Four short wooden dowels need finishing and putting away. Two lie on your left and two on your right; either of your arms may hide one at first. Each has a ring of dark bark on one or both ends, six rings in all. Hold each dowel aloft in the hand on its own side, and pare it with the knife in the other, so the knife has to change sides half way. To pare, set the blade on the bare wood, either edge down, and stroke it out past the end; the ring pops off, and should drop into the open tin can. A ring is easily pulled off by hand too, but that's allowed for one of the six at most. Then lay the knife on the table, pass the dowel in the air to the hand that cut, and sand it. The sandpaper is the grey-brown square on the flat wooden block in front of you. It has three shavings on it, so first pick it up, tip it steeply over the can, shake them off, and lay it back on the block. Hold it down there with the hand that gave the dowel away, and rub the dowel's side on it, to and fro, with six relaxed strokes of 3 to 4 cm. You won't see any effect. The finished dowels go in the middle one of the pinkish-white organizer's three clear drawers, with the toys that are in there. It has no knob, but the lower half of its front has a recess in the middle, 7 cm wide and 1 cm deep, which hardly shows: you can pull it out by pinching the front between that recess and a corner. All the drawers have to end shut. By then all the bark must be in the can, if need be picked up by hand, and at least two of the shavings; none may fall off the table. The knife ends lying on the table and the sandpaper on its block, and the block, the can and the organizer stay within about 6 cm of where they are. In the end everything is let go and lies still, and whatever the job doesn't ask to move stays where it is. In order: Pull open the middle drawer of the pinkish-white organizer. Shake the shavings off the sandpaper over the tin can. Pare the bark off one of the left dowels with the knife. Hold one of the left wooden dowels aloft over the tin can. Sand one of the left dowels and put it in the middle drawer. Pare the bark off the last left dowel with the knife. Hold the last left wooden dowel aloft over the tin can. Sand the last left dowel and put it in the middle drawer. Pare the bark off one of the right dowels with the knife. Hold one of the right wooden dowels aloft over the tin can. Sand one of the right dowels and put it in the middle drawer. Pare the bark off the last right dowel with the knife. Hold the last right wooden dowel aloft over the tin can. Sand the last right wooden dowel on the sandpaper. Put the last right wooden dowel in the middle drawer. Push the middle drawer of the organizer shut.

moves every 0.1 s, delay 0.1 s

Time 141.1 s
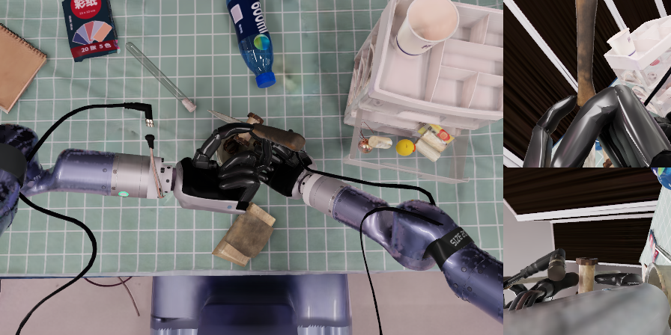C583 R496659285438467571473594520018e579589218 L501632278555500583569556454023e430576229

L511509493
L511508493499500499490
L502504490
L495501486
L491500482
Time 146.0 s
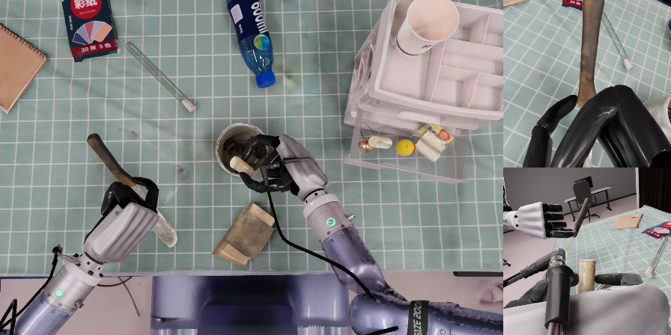C583 R493661268404528498503519598018e581594216 L440665260483578560586483548024e394595208

R497502492521487484490 L464522481484478488490e483506479
R498502492521487484490 L463522480484478489490
R499502492521487483490 L463523480485478489490
R500502492521487483490 L464523479485477489490
R500502491520487484490 L466523479485477489490
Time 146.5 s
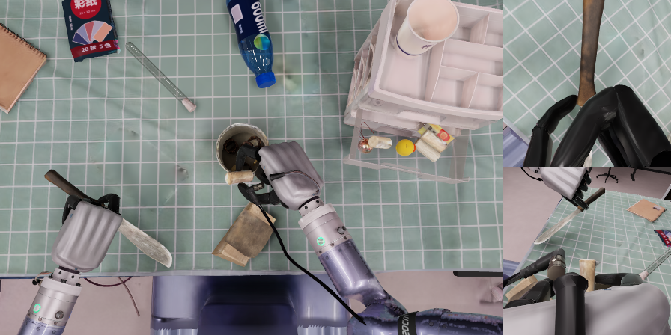C583 R492662264418557493479482596018e578596217 L421677249485595528555485582024e388597200

R500502491520487484490 L468523479485477488490
R500501492521486485490 L472524482486478489490
R501501491521486485490 L476525484487479490490
R502502491521486485490 L486528490491486493490
R501502490520486486490 L492530495495492496490
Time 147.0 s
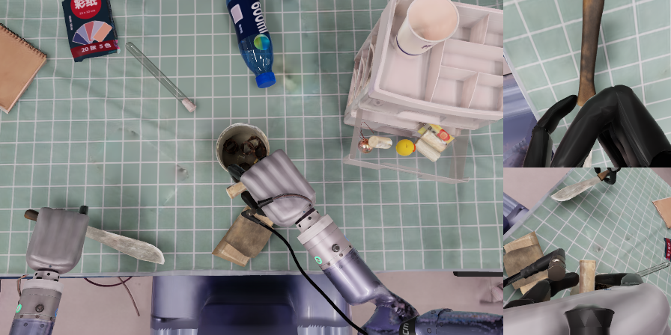C583 R492663259439579502449458575018e576596218 L408690240498600502519498598024e385598195

R502502492516489488490 L499526498498497498490
R501501494512491491490 L501521499
R501500497506495495490 L502511500
L502503500
hold
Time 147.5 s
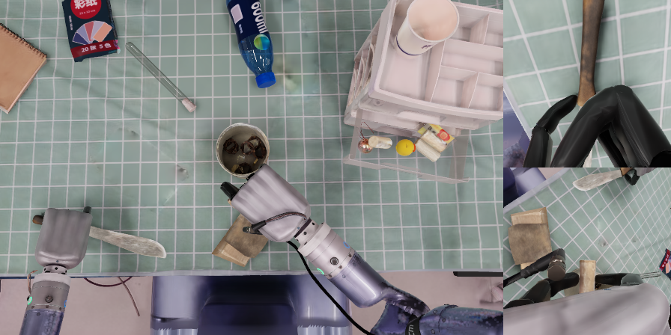C583 R493663257448585510434453559018e575595219 L408699239500600500517500599023e387603194

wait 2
L501500500500500500526
L501500500500500500526
L501500500500500500516
L500500500500500500505
hold
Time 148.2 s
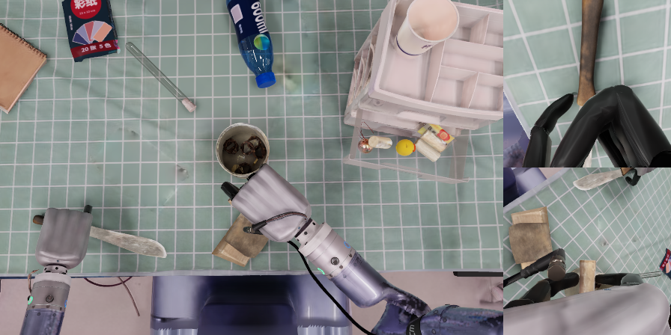C583 R493663257449585510434453559018e575595219 L408699239500600500517500599035e387602194

hold
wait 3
L501487500499501499536
L502474500499501498536
L508472505499505491518
L516477507497509483505
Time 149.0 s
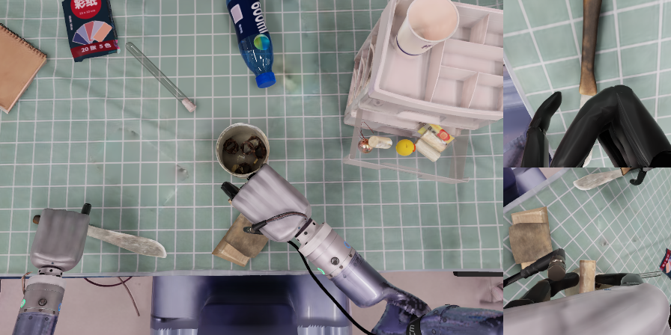C583 R493663257449585510434453559019e575594219 L411691240509600499519499598068e385595195

L523480509495512480500
L529482511494513480500
L535484513494513481500
L538485515493512482500
L541486516492512483500
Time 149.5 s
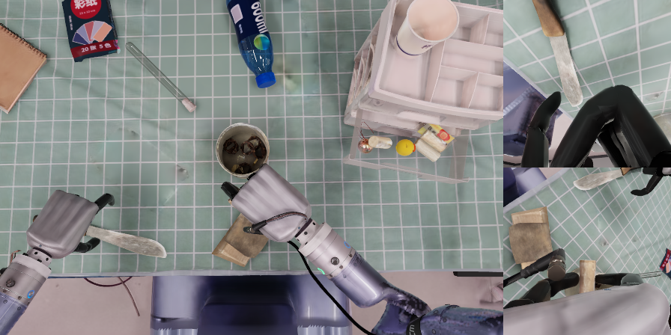C583 R493663257449585510434453559019e575594219 L429682245547587483537498593068e384579199

L542486516492512484500
L543485516492511485500
L545485515492511485500
L549484514491511485500
L550483514490511486500
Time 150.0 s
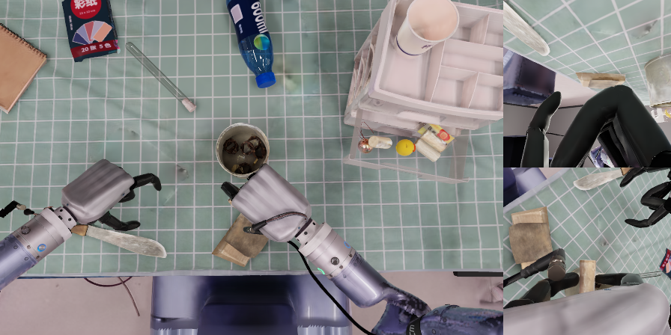C583 R493663257449585510434453559019e575594219 L453674253567562460552500586068e393577210

L552481514490511486500
L554480513490511486500
L553480511490511487500
L551480509490510488500
L541484506492508491500
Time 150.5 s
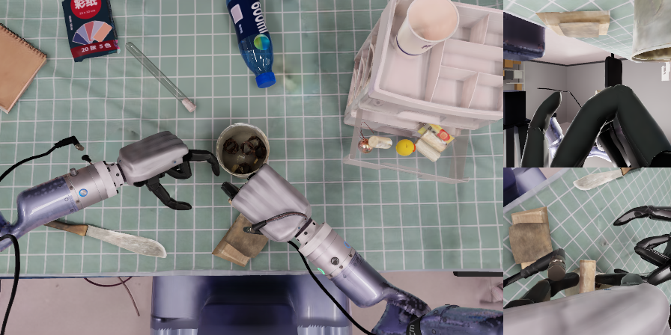C583 R493663257449585510434453559019e575594219 L480662261572532438565501576068e409582222

L533487504494507493500
L517494502497504496500
L505499500
hold
hold
